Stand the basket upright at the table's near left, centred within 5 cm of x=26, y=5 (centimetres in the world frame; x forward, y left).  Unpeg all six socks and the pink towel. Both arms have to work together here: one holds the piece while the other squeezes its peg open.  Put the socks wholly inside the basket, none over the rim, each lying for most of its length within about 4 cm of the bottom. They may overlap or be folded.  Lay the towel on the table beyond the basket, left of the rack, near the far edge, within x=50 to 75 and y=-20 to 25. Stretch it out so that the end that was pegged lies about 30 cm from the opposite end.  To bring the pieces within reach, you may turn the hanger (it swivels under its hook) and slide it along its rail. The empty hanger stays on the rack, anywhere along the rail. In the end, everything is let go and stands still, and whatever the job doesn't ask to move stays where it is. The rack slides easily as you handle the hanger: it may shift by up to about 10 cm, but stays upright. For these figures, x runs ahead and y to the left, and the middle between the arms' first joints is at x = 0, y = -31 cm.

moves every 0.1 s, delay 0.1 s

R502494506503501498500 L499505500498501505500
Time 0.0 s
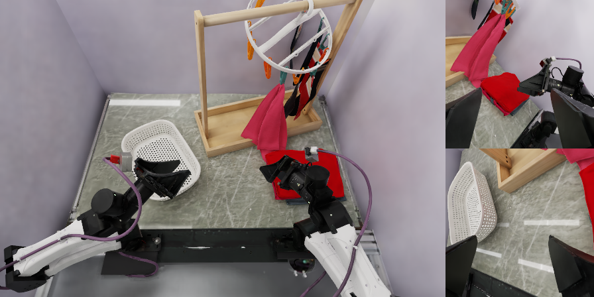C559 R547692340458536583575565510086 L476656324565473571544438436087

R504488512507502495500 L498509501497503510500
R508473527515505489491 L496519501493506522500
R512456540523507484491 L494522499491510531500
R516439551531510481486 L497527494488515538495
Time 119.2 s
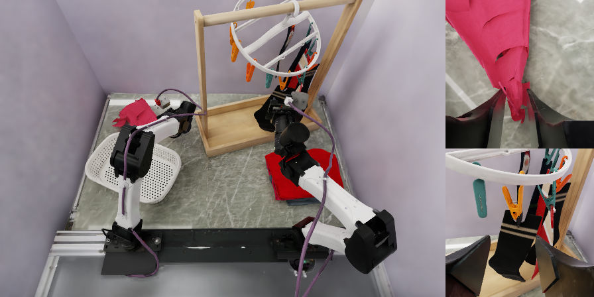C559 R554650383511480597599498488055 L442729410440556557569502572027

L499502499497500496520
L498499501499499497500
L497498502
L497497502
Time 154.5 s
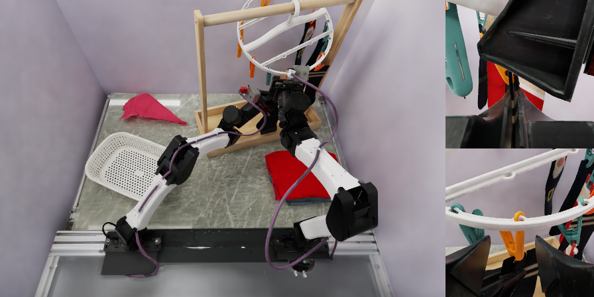C559 R557648405506484599600499494055 L559663403575445536543499410007

L503508498
L503507498
L503507498
L503507498
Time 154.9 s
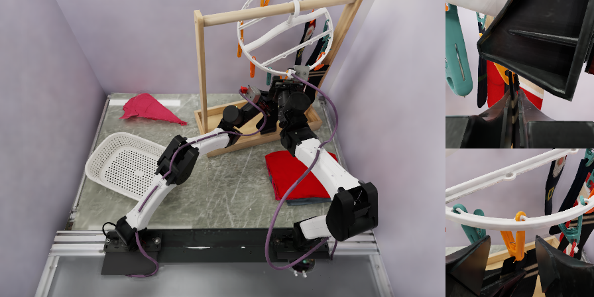C559 R557648405506484599600499494055 L559663403576445536543499410007

L502506498
L502505498
L502503498
L502503498
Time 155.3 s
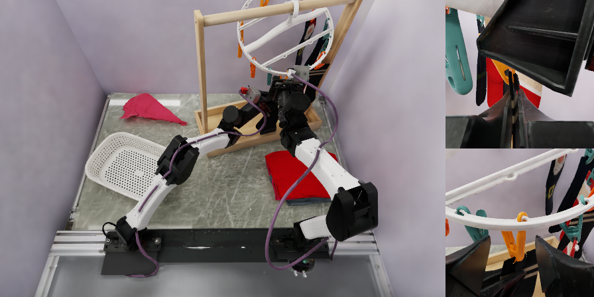C559 R557648405506484599600499494055 L559664403576446536543500410007

L502502498
L502502498
L502502498
L502502498
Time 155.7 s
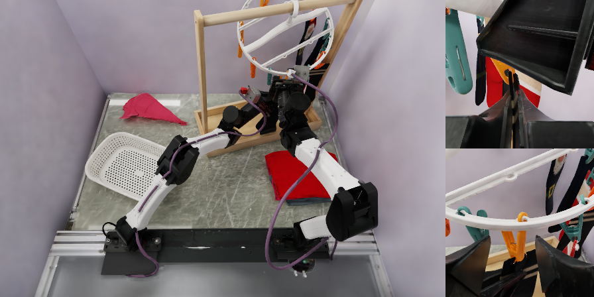C559 R557648405506484599600499494055 L559664403576446536543500410006

L502502498
L502502498
L502502498
L502502499
L502502499
L502502499
R501501504500503500500 L502502499
R502502507500506500500 L502502499
R503504514500512500500 L502502499
R507503518501518500500 L502502499
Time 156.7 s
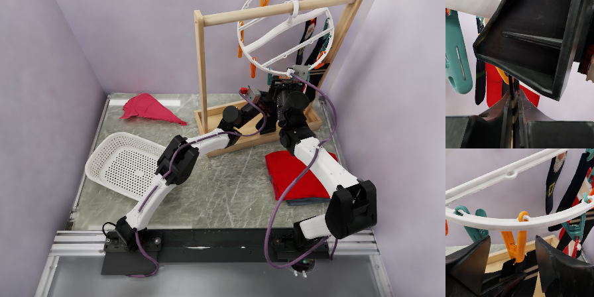C559 R557649406508486599600498492055 L559664403576446536543500410006

R506500515502518500500 L502502499
R505497509503515500500 L502502499
R506493501503511500460 L502502499
R506489497504507500460 L502502499
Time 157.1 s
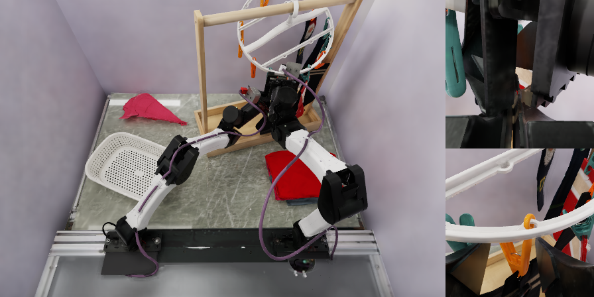C559 R557653412520487597598498479055 L559664403576446536543500410006

R503490497503504500460 L502502499
R497491498503501499477 L502499498
R496492498503500499478 L491479503504497493494
R496492498502500499478 L481465512506493489494
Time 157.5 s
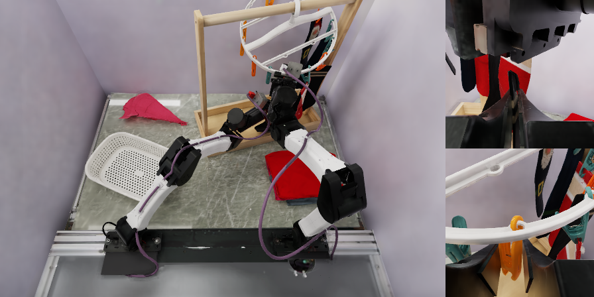C559 R560652412527486595596498473023 L565674398584457533536498407006

R497493499 L479462513507492488494
R499496499 L479463512507493489494
R500496500 L482465510506493489494
L486470506505495491494
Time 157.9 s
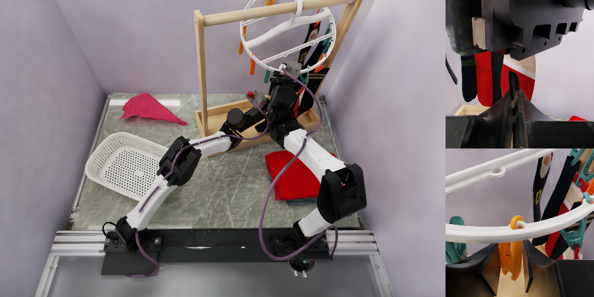C559 R559651411527484595596499473023 L564673399583455533537499407006

L492478501504497494494
L498487497502500497494
L501494496
L502496496
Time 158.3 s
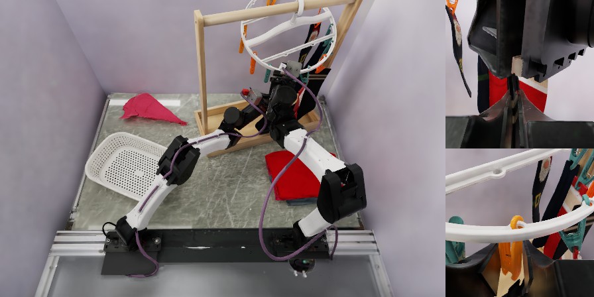C559 R559650411527484595596498472023 L561666402577447536542499409006

L502497497
L502498497
L502498497
L501498498
L501498498
L501498499
L501498498
L500498499
L500498499
L500498499
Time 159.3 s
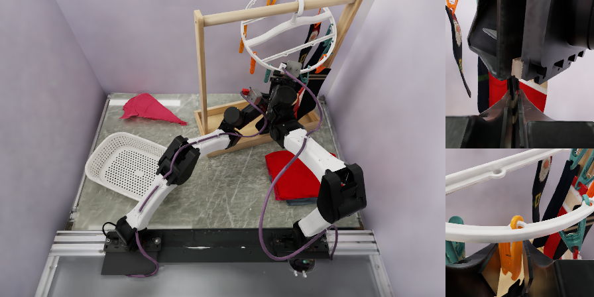C559 R559650411527484595596498472023 L561666402577447536541499409006

hold
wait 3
L498505499
L496509499
L487511496500500501494
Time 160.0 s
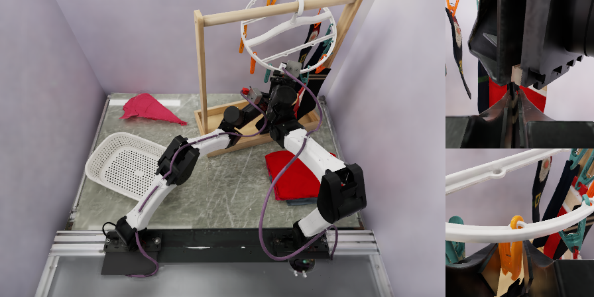C559 R559650411527484595596498472023 L560665402577447536541499409006

L478514492499500503494
L461504488498500506494
L446488487498500507494
L435475483500498506494
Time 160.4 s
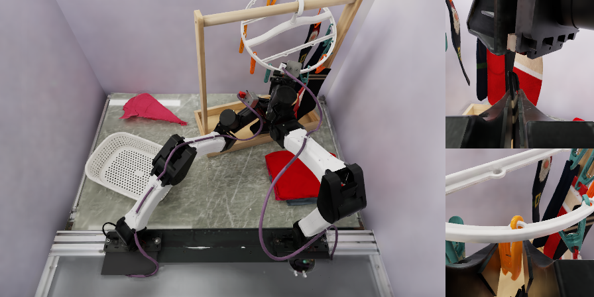C559 R559650411527484595596498472023 L557670399580453537541498409006

L431471479501496504494
R500501500500500500524 L434484470500495503494
R500501500500499500524 L438499465499494503494
R500501500500500500522 L439508464499492503494
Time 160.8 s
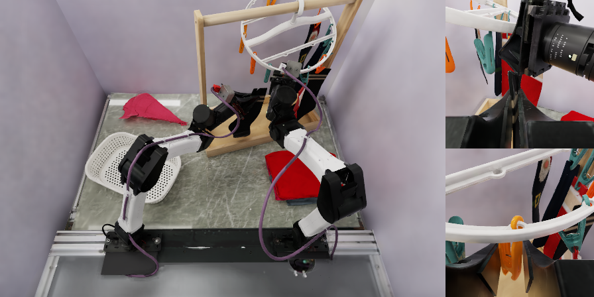C559 R559650411527484595596498472033 L533656391580456541545499411006

L438507465500490502494
L438502468501489501494
L439499471502488501494
L453502482502489501494
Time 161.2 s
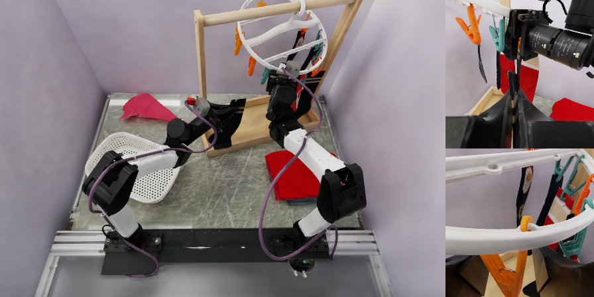C559 R559650411527484595596498472046 L514654376578457546550498413006

L466509492500491502494
L484519504498493503494
L493529511495494504494
L498531513495495505494
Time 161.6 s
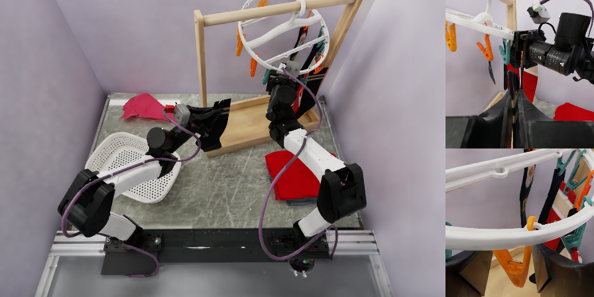C559 R559650411527484595596498472046 L503647369574452547554501416006

L499529513495495505494
L499528513496496504494
L499527513496496504494
L499525512496496504494
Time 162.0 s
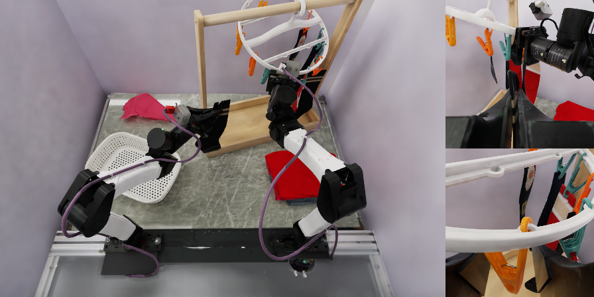C559 R559650411527484595596498472046 L503649370574454549555500416006

L500518509497497503494
L500508505
L500501502
hold
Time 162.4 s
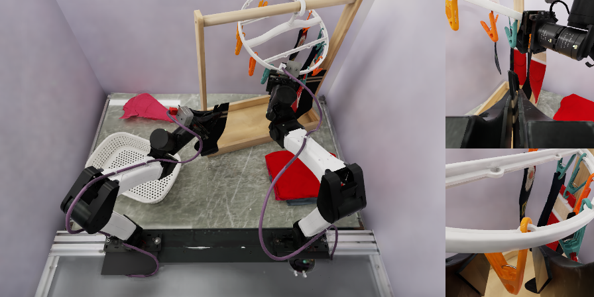C559 R559650411527484595596498472046 L503655373574458552558500418006

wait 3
R495501499 L493503493500497500494
R490500499501499500500 L486507487500494500494
R479499500502499500500 L469515471499486501494
R470499501503500499500 L455514457500480501494
R466499506503501498500 L445511449502475500494
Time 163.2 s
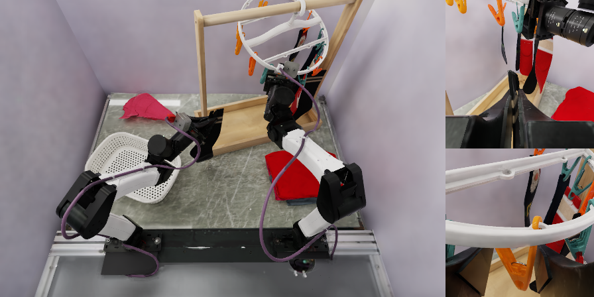C559 R556649411525482595597499474046 L499661372572462558562498422006

R465496509504502497500 L442511450502473500494
R479490511505503498500 L440516470499475501494
R492487510505504499500 L438522487495478502494
R503488507504504499500 L438522508493485503494
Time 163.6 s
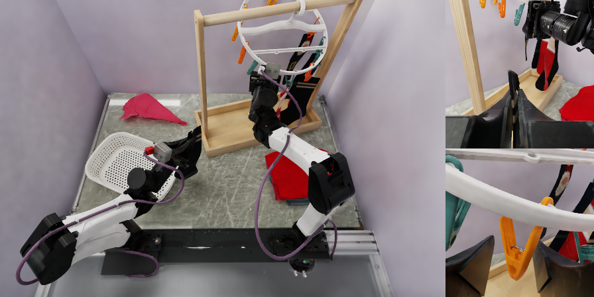C559 R544652413523480595597498476046 L482663354558459571577499437006

R508488505503503500500 L439523520491491503494
R508491503502502499500 L444524524489498502494
R507493503 L456526519488507501494
R505493503 L465529511487511498494
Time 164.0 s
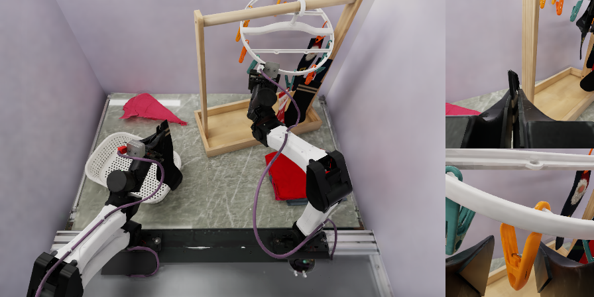C559 R543650414524478594597498475046 L453666361536462585592498460006

R506494503 L470529506487512496494
R506494503 L473533502486510494494
R505495502 L472532499486507493494
R502498498 L470533498486504491494
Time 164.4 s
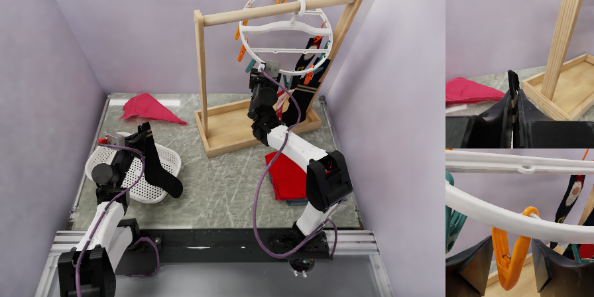C559 R544649415525477594597499474046 L436677367532474591593489464006

R498503494 L468534498485501490494
R494507482 L465535498484498486494
R492510470 L463534497483496483494
R492513457499499500500 L463534496483495481494
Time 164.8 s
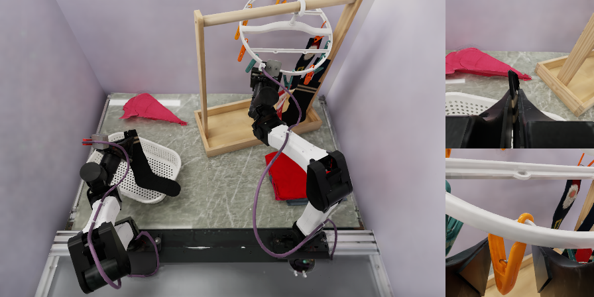C559 R545649414526476594596498473046 L420688368522488597594474476006

R493510448500497501500 L463536497482494480494
R510500447501490502500 L467536498485493481494
R525496450501485502500 L469533499488493484494
R540494454499477502505 L472526501491493488494
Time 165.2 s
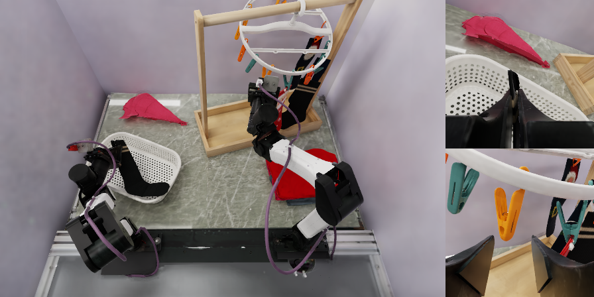C559 R544652400521477595597496478046 L406703367508505600589454495006

R543497460497470502505 L473522501494493491494
R536507465494465500506 L479510503498495495494
R523519470491461499500 L483502504500496497494
R502531479488463498500 L489491506503498500494
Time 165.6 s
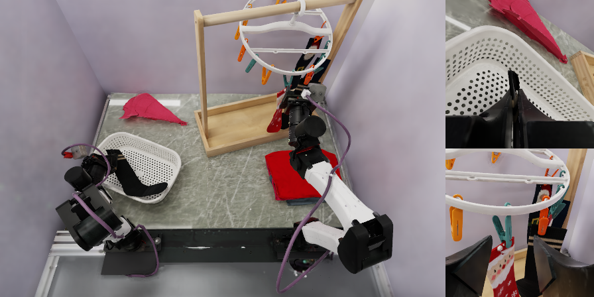C559 R564641388510470595599500490050 L398714366500516599583445509006

R489537487486467499500 L493484507505499502494
R477537493486474501500 L496483507505500502494
R476533496488481502500 L497484506505501502494
R481527496491488502500 L497485506505501502494
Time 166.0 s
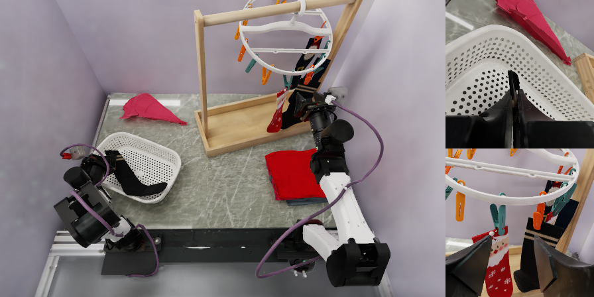C559 R570643383485474595599496515052 L396715366498518598582444512006

R488523497493492503500 L498485506505501502494
R491521497494495503500 L498486505504501502494
R494520498494496503500 L500491503503501501494
R495516498495497502500 L501495502
